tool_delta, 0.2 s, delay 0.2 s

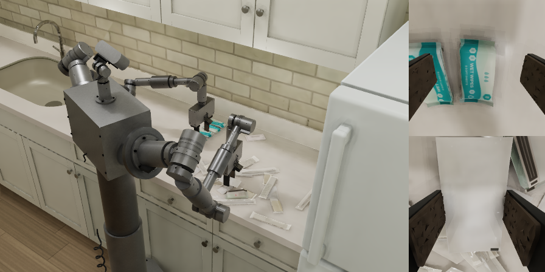R 105 1237 1481, -1 100 -1, -45 -1 -89, 46. L -12 1216 1806, 0 100 1, -57 0 -82, 71. Camera 1275, 0 56 83, 100 0 0

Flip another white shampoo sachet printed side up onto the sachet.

R505492478507498495496 L507499493496507496501
